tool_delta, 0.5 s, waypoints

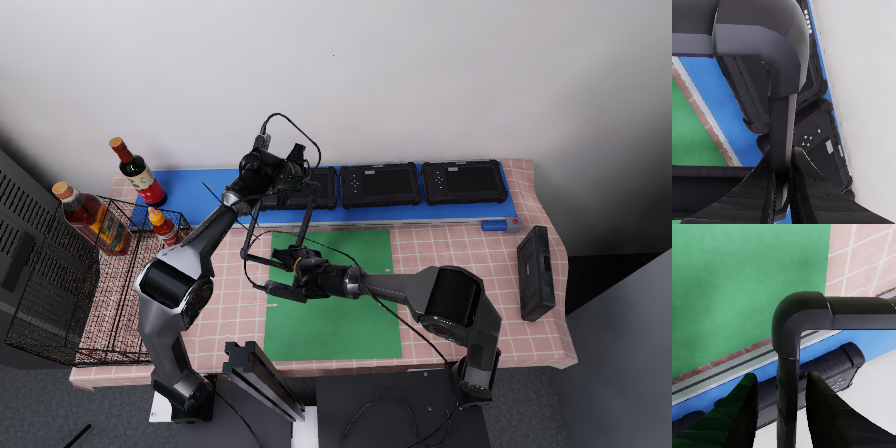R -106 848 423, -25 75 61, -92 -38 9, 25. L -101 740 565, 18 85 50, 32 -53 78, 5. Camera 965, -2 86 51, 100 2 0

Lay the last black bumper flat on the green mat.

R496498508500500501475 L500500500500500500495
